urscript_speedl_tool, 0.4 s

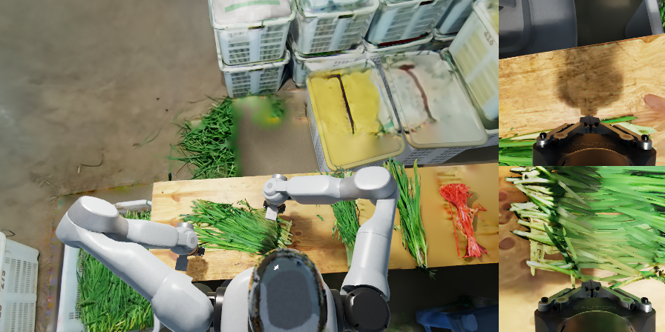R 79 1359 363, 0 100 1, -96 0 29, 0. L -249 1362 182, 1 100 -2, -99 1 12, 0. Camera 1371, -2 92 40, 100 2 0

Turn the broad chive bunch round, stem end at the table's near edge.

speedl(in_tool([0.017, -0.029, 0.001, 0.00, 0.00, 0.23]), a=5) # right
rq_move(255) # right
speedl(in_tool([-0.007, -0.001, -0.002, 0.02, 0.03, 0.15]), a=5) # left
rq_move(255) # left
